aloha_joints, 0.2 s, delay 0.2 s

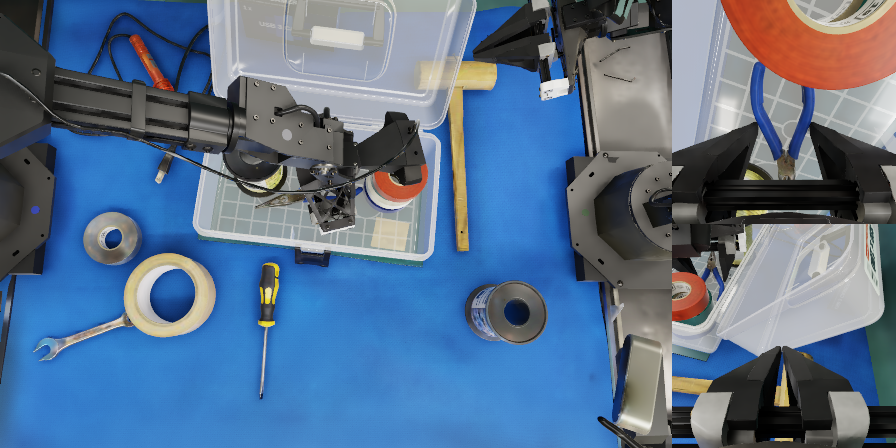R joints -71 -4 56 85 63 -144, 197 -213 134, -8 91 -42, 99 13 9, 0. L joints 3 33 -4 6 58 -14, 42 -10 21, 6 -2 -100, -97 -25 -5, 43. Camera -136 3 669, 19 -5 -98, 1 -100 5
[0.054, 0.569, -0.067, 0.100, 1.012, -0.240, 0.66, -1.248, -0.064, 0.976, 1.479, 1.099, -2.516, 0.00]

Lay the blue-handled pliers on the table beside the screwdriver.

[0.050, 0.449, -0.144, 0.091, 1.211, -0.228, 0.00, -1.248, -0.064, 0.976, 1.479, 1.099, -2.516, 0.00]
